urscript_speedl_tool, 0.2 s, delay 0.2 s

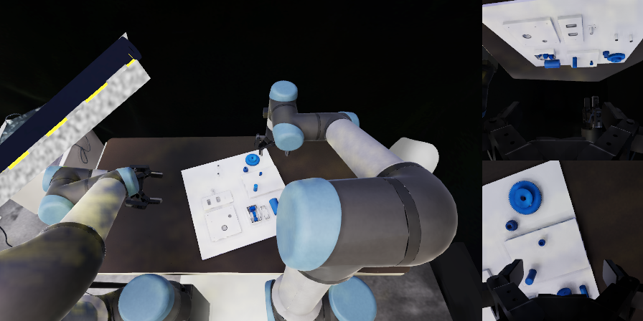R 112 777 574, -1 100 -1, 100 1 0, 85. L -268 733 409, 90 42 13, -15 0 99, 85. Camera 934, -1 82 57, 100 1 0

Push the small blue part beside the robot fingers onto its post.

speedl(in_tool([0.030, -0.111, 0.117, -0.01, 0.01, -0.34]), a=5) # right
rq_move(0) # right
speedl(in_tool([0.000, 0.000, 0.000, 0.00, 0.00, 0.00]), a=5) # left
rq_move(1) # left
